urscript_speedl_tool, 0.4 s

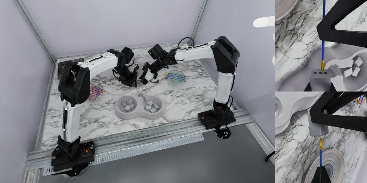R 24 666 613, -69 72 -2, -68 -64 35, 1. L -19 667 550, 42 91 0, 84 -39 -39, 23. Camera 768, 0 80 60, 100 0 0

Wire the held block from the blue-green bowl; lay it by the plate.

speedl(in_tool([0.012, 0.000, 0.004, -0.01, 0.02, -0.03]), a=5) # right
rq_move(255) # right
speedl(in_tool([0.000, 0.000, 0.000, 0.00, 0.00, 0.00]), a=5) # left
rq_move(229) # left
